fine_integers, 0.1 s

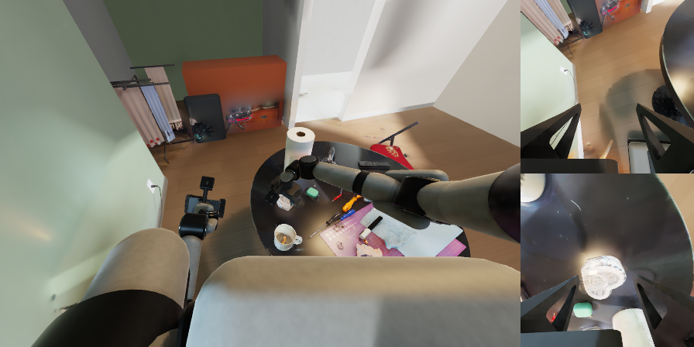R 514 -35 54, 0 1 -100, 66 75 0, 85. L 457 269 105, 76 14 -64, 0 -98 -21, 89. Base. Camera 62 61 668, 70 1 -72, 1 -100 -1
51410,-3483,5440,-11049,-29367,-72,8482,45744,26924,10486,-26770,1352,-12221,8918,0,0,0

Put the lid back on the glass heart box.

51534,-3430,7368,-11077,-29382,-128,8578,45741,26914,10484,-26764,1357,-12239,8914,0,0,-6
